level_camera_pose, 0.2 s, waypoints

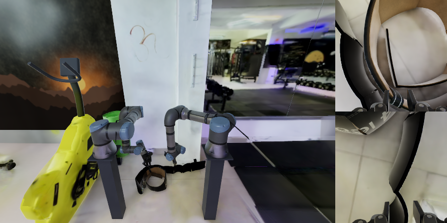R 51 1076 1183, 8 99 8, -25 -5 97, 36. L -231 1075 1152, 32 93 -17, -50 1 -87, 28. Camera 1212, -1 34 94, 100 2 0
R513769546508599508475495597036 L442769538532593483450501413028

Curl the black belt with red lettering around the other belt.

R514769547511599508466496594036 L446769542536592484460499408028
